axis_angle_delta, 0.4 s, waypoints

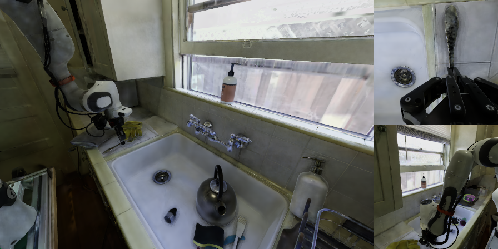R 395 278 30, 3 -5 -100, 3 100 -5, 7. Camera 236 -464 501, 58 67 -46, 76 -65 2

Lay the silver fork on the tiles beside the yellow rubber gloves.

position: 0.2 0.2 -1.3; rotation: 0.63 0.49 0.61 0.4; gripper: 0.0
